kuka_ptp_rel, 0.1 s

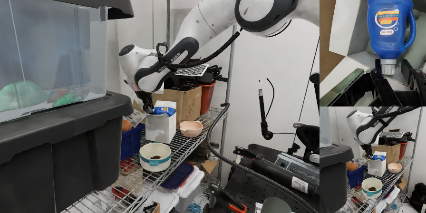R joints -1 57 3 -66 -42 123 -11, 784 -97 147, 10 -52 -85, -54 69 -49, 36. Camera 185 579 453, 60 -74 -30, -78 -63 0

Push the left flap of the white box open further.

PTP_REL {A1 0.03, A2 -0.05, A3 0.01, A4 -0.02, A5 0.02, A6 -0.11, A7 0.01}
GRIP(36.2)
